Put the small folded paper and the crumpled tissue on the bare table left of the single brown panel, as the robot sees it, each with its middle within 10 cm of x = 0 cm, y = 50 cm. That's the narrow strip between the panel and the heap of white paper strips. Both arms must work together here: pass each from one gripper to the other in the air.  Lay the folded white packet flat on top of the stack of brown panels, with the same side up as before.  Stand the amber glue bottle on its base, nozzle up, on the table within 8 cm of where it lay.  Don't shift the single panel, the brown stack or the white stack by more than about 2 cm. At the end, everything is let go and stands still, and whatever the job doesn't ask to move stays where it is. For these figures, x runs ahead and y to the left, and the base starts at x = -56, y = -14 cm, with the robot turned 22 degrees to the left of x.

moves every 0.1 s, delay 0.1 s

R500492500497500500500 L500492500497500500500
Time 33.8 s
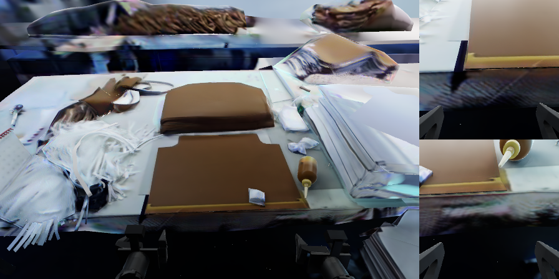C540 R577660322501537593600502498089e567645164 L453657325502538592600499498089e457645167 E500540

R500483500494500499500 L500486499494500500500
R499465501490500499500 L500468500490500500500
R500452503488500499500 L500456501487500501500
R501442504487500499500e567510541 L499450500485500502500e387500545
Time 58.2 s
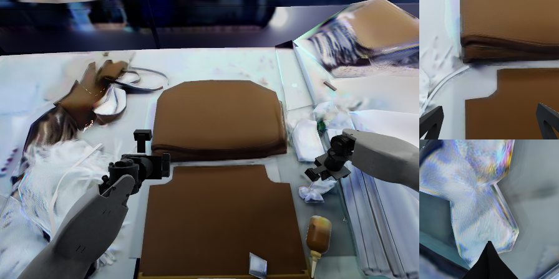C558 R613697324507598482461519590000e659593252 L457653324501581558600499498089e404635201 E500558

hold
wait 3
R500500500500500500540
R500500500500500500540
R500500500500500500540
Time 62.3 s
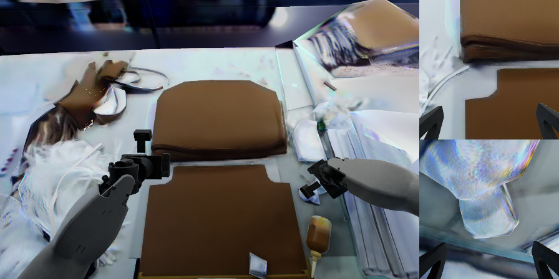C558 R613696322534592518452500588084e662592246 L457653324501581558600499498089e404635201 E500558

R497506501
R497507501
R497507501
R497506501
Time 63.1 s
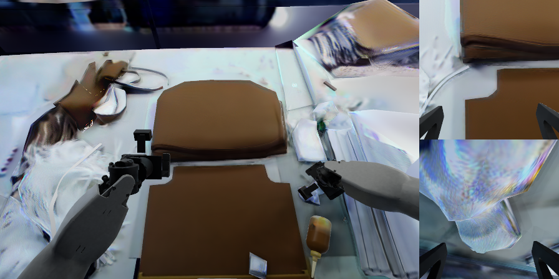C558 R613700322534592519452500588084e661594247 L457653324501581558600499498089e404635201 E500558

R497507500
R497506501
R497507500
R497507501
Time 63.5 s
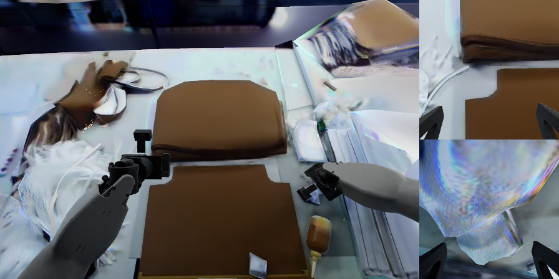C558 R613703322534592519452500588084e660595247 L457653324501581558600499498089e404635201 E500558

R497506501
R496506501
R496507501
R497506501
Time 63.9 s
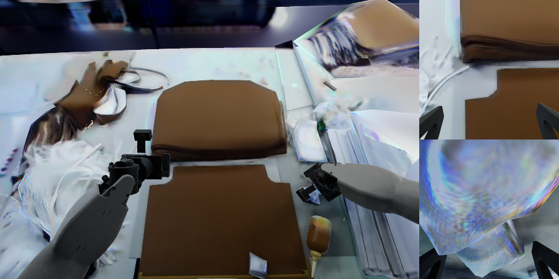C558 R613705323534592519452500588084e659596247 L457653324501581558600499498089e404635201 E500558

R496507500
R500500500
R500500500500500500500
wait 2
R499499500500500500494
R499496500500500500494
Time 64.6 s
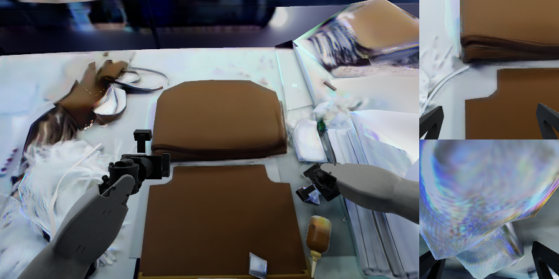C558 R613705323534592519453500588082e659597247 L457653324501581558600499498089e404635201 E500558

R499496500500500500488
R499497501500500500488
R500498501500500500488
R500498501500500500488
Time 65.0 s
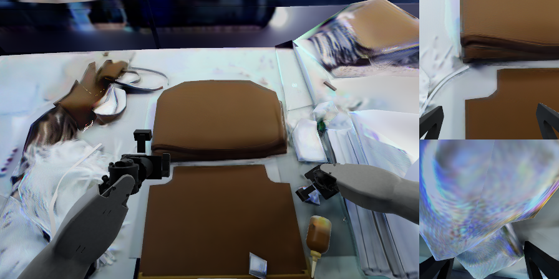C558 R613705323534592519452500588064e659597247 L457653324501581558600499498089e404635201 E500558

R500498501500500500488
R500498501500500500488
R500498500500500500488
R500499500500500500488
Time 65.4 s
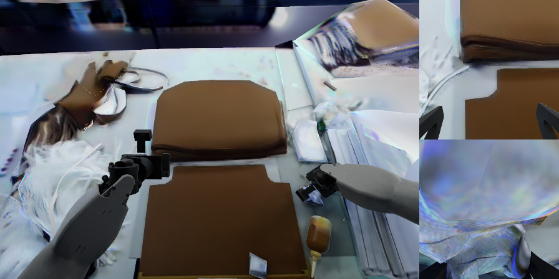C558 R613705323534592519452500588048e659597247 L457653324501581558600499498089e404635201 E500558

R500499500500500500488
R500499500500500500488
R500495500500500500488
R500491500500500500488
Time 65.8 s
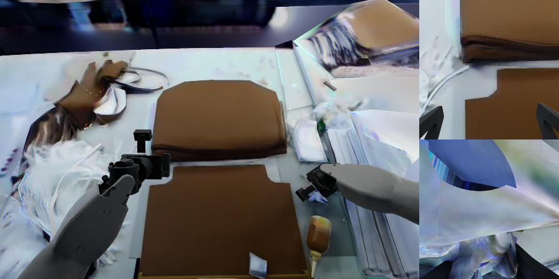C558 R613705322534592519452500588041e660596247 L457653324501581558600499498089e404635201 E500558

R501483501500500500488
R501476502500500500488
R500482503501500500494
R500491504501500501494
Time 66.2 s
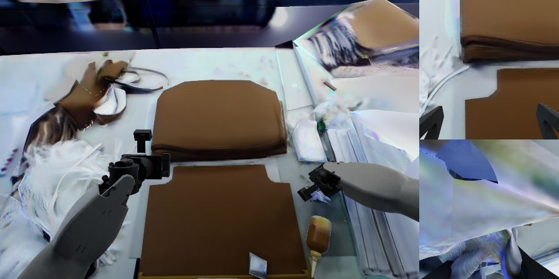C558 R613699321535592518452501588039e661594246 L457653324501581558600499498089e404635201 E500558

R499497502501500501494
R499499501500500500504
hold
R499499502
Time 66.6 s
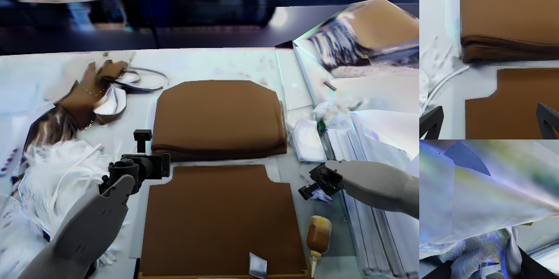C558 R613698322534592518453500588039e662592246 L457653324501581558600499498089e403635201 E500558

R499498502
R500498501
R500498501
hold
R496488501499500504500 L503498500502502498500
R494477501498500507500 L507497500503504496500
R485471502496502510500 L509497499505507495500e460469504
R479471503495503512500 L510497499506508494500e451461507
R478480501495502510500 L508496499506508495500e452460509
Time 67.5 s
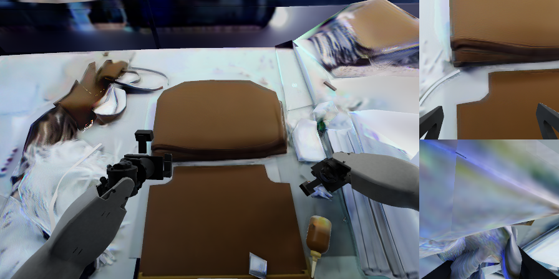C558 R608689323522597512455499589039e663590246 L461653324512578561599492492089e397629201 E500558

R473486498495502509500 L506494500506508495500e459462507
R467489497494503510500 L508494499506509495500
R461488499494503512500 L509495499506508495500
R471491501497501508500 L506498498503505497500
